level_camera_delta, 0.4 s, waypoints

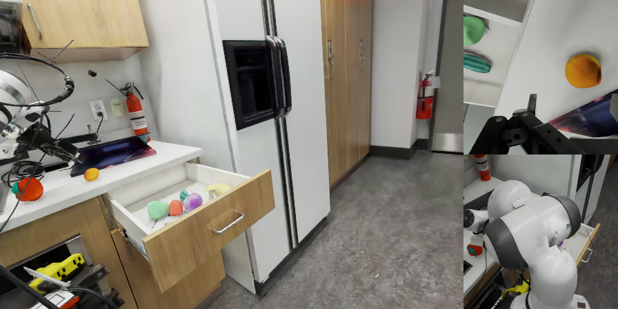R -562 161 734, 28 80 53, -90 2 44, 78. Camera 458, -5 29 96, 99 15 0

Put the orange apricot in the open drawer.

R488516514500502503500
